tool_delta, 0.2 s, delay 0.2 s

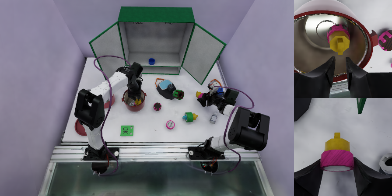R 366 795 453, -47 46 75, 85 1 53, 52. L -68 752 424, 16 97 17, 99 -14 -9, 21. Camera 850, 0 87 49, 100 0 0

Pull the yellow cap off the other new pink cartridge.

R553428464525504492459 L502510428499501501501
